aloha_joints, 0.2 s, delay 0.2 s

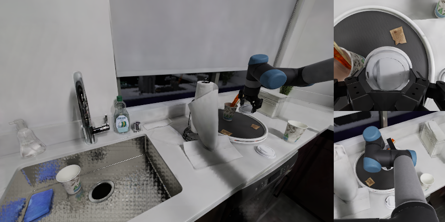R joints -202 -69 93 -128 -103 68, 646 -178 168, 13 -30 -95, -99 2 -14, 75. Camera 149 558 465, 84 -36 -42, -37 -93 4
[-3.528, -1.198, 1.624, -2.234, -1.796, 1.195, 0.88]

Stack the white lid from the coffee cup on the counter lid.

[-3.647, -1.399, 2.005, -2.210, -1.606, 1.757, 0.71]
